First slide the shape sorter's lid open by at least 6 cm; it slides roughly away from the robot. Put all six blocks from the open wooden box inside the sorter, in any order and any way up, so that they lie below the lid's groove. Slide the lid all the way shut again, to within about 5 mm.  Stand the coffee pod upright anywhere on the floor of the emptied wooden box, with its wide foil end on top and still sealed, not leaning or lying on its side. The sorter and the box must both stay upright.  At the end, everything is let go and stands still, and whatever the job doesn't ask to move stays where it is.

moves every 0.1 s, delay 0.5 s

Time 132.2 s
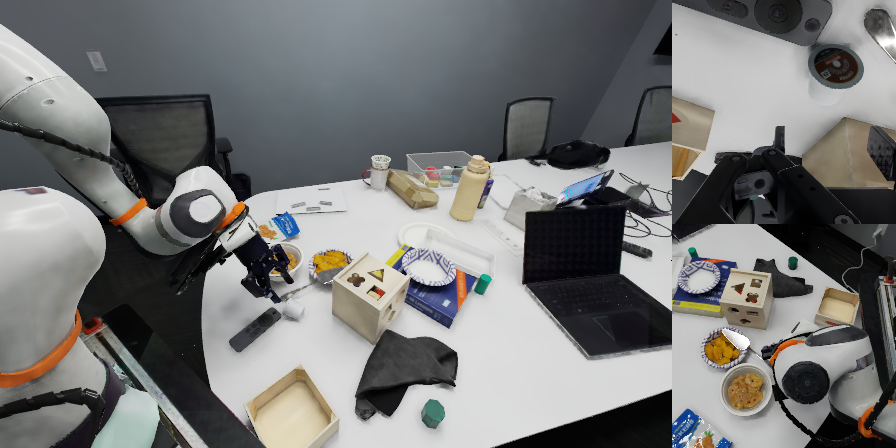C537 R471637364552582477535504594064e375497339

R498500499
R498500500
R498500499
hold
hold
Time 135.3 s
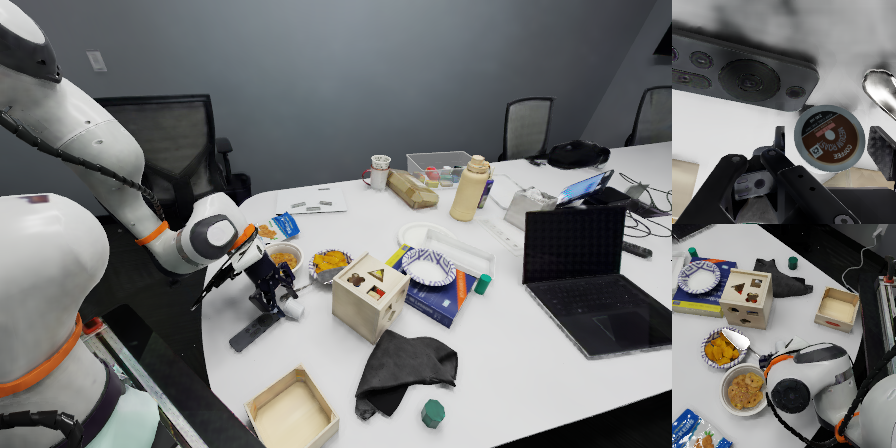C537 R472655366551582474541504591064e379512351

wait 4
R500499500500499500460
R500499500500499500460
R500499500500499500460
R500499500500499500460
R500499499500499500460
R500499499500500500460
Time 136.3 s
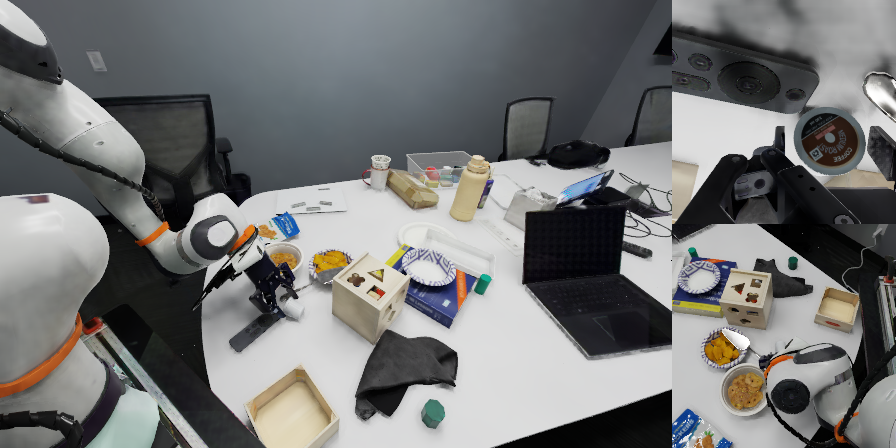C537 R472655366551582474541504591062e379512352

R500499499500500500460
hold
hold
hold
hold
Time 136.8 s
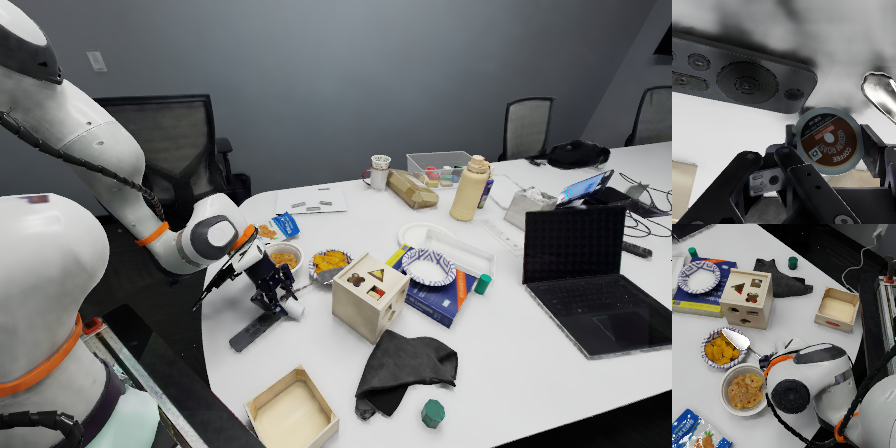C537 R472655366551582474540503591049e378512351

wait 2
R499491500
R499483500
R499470498498497504490
R498460495496494508490
R497456486493489515490
R496455478490485521490
R495463469487482527490
R494470465486480531490
R495478462486479533490
R496481461487479533490
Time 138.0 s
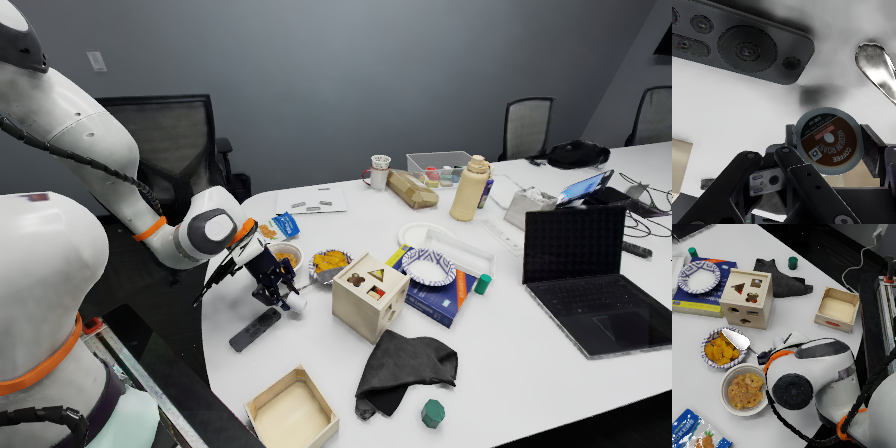C537 R474648367552582476535505594049e379507349

R497483461487478533490
R498484461488478532490
R499484462488477531490
R500485462488477530490
R500486461488476529490
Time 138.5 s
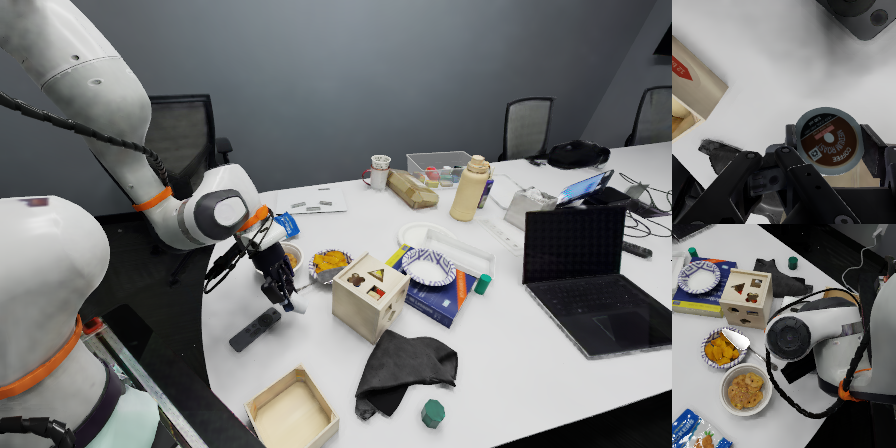C537 R476638355535589472505528596049e397487341

R502486460487475528490
R504486455488474527490
R507486451489472525490
R508487447490472524490
R507488443490471524490
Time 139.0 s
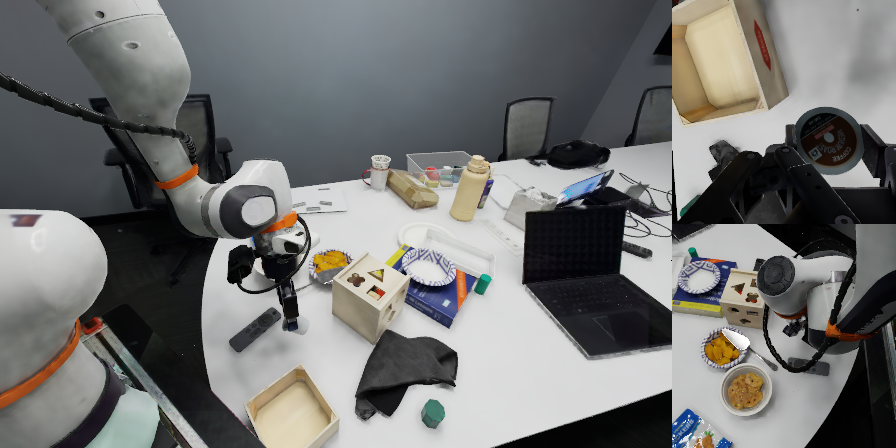C537 R477634339510592462464539585049e418475332

R506488439490472524490
R506488438490472523490
R506493442490472523490
R506497446490472523490
R507504461491477518490e518510511
